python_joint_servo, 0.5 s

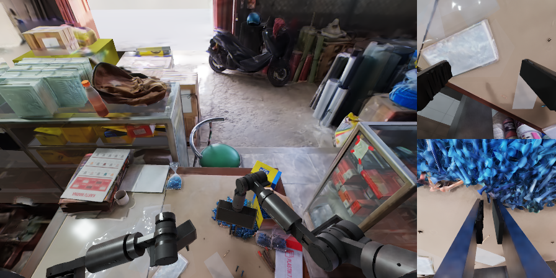R joints 131 -94 -101 -38 6 90 45, 438 -105 21, -20 6 -98, -29 -96 0, 11. L joints 67 93 -29 -87 -18 107 -114, 316 127 110, 0 0 -100, 57 -82 0, 80. Torso joints 204. Base. Camera 58 0 965, 73 1 -68, 0 -100 -1
right.servo_j([2.280, -1.649, -1.763, -0.657, 0.104, 1.574, 0.784])
right.gripper.move(0.011)
left.servo_j([1.169, 1.615, -0.513, -1.516, -0.309, 1.873, -1.984])
left.gripper.move(0.080)
torso.move(0.204)
base.move(0.000, 0.000, 0.000)

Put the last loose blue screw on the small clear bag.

right.servo_j([2.282, -1.649, -1.763, -0.637, 0.104, 1.556, 0.782])
right.gripper.move(0.010)
